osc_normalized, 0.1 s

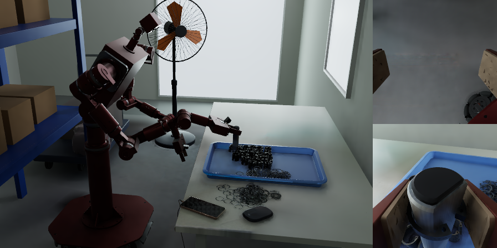R 785 -129 163, 90 28 -33, 30 -95 0, 35. L 431 395 -243, 32 0 -95, 0 -100 0, 74. Base. Camera 835 -1914 846, -16 93 -34, 99 17 0

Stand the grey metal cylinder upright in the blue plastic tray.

[-0.029, -0.152, 0.001, 0.000, 0.000, 0.000, 1.00, 0.000, 0.000, 0.000, 0.000, 0.000, 0.000, -1.00, 0.000, 0.000, 0.000]
